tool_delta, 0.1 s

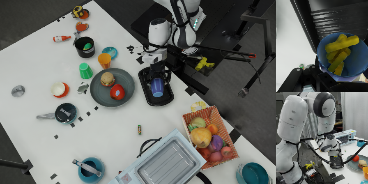R 98 993 538, 3 85 -53, 100 2 8, 69. Camera 1081, 0 89 46, 100 0 0

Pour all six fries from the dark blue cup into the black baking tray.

R493503500498469501460
